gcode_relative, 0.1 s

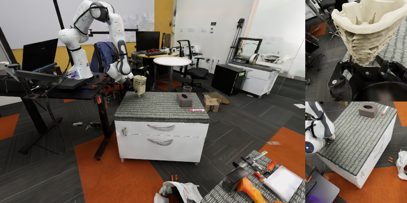R 437 120 76, 49 50 -72, 53 -82 -20, 88. Camera 817 -1062 598, -15 87 -47, 99 17 0

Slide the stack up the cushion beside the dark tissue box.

G91 G1 X10.5 Y0.2 Z0.2 A0.1 B-0.4 C-1.7 S87.8
